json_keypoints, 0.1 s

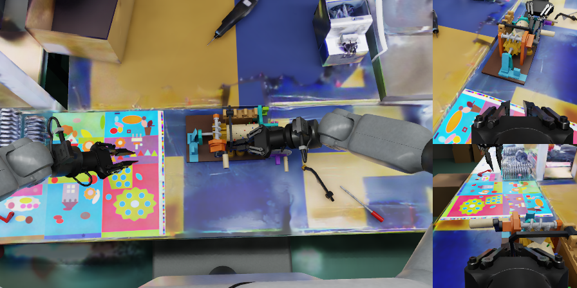R 410 -28 90, -1 86 -50, 100 1 0, 8. L 373 240 152, 23 -63 -74, -94 -34 0, 25. Camera 136 23 1135, 26 -1 -96, -3 -100 0
{"right": {"points": [411.5, -131.7, 150.6, 396.2, -28.0, 90.4, 423.9, -27.7, 90.3]}, "left": {"points": [345.5, 315.9, 241.2, 351.4, 232.6, 152.1, 393.6, 247.9, 151.9]}}

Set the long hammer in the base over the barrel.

{"right": {"points": [412.1, -131.6, 145.8, 401.0, -28.0, 85.5, 421.0, -27.8, 85.4]}, "left": {"points": [345.5, 315.7, 241.3, 351.5, 232.5, 152.1, 393.8, 247.8, 152.0]}}
